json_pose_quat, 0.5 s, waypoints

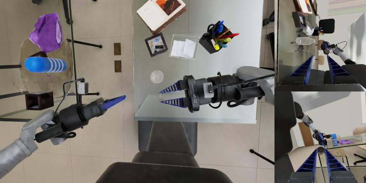R 216 6 208, -11 96 25, 97 17 -19, 28. L 211 150 186, 40 -90 -17, 5 -17 98, 51. Camera 306 -1 757, -13 17 -98, -3 -99 -16
{"right": {"position": [0.216, 0.006, 0.208], "rotation": [0.642, -0.450, -0.414, -0.464], "gripper": 0.028}, "left": {"position": [0.211, 0.150, 0.186], "rotation": [0.627, 0.751, 0.150, 0.142], "gripper": 0.051}}

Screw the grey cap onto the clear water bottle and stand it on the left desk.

{"right": {"position": [0.218, 0.015, 0.215], "rotation": [0.660, -0.429, -0.410, -0.460], "gripper": 0.000}, "left": {"position": [0.209, 0.056, 0.214], "rotation": [0.694, 0.706, 0.145, 0.007], "gripper": 0.050}}
